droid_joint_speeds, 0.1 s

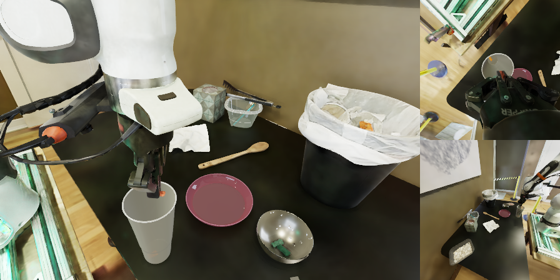R joints -39 -19 -3 -168 0 149 1, 242 -216 198, -1 3 -100, 70 71 2, 10. Camera 127 -486 497, 56 62 -56, 76 -65 5

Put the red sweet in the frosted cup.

[0.03, -0.01, -0.04, -0.03, 0.00, 0.05, -0.05, 1.00]
